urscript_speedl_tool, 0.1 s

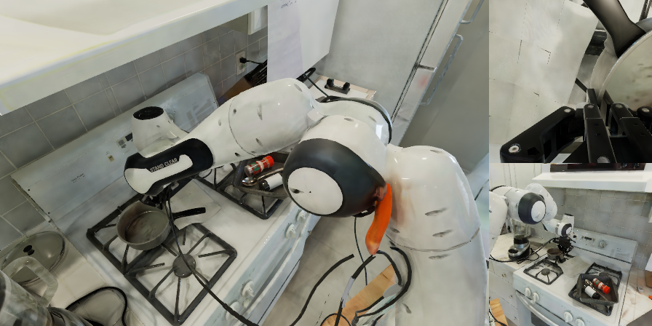R -274 690 502, -14 99 -5, -51 -11 -85, 5. Camera 786, -1 71 71, 100 1 0

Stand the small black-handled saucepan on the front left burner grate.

speedl(in_tool([0.145, 0.017, -0.012, 0.00, 0.00, 0.00]), a=5)
rq_move(255)
